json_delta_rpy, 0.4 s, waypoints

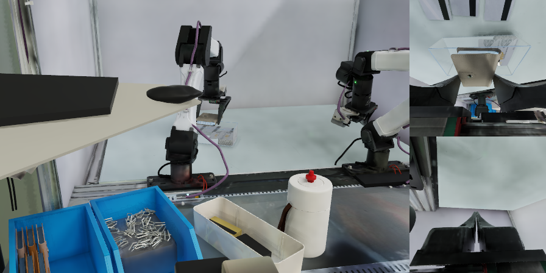R 153 -337 112, 24 -17 -96, 86 50 13, 0. L 346 172 90, 6 -1 -100, -43 -90 -2, 78. Camera -1033 393 534, 93 -14 -35, -15 -99 0

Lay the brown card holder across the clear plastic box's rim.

{"right": {"position": {"x": 0.1, "y": 0.1, "z": -0.1}}, "left": {"position": {"x": 2.8, "y": -0.8, "z": -17.3}, "rotation": {"roll": -0.2, "pitch": -0.5, "yaw": 0.5}, "grip": 0.43}}
